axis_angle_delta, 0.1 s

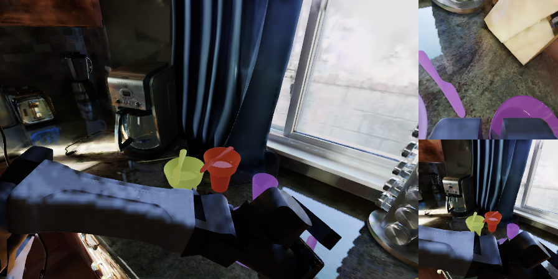R 374 -392 66, 48 -58 -65, -60 -76 25, 1. Camera 131 -381 490, 68 56 -47, 64 -77 2

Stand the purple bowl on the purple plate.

position: 2.3 4.3 3.8; rotation: -0.52 -0.60 0.61 1.5; gripper: 0.0
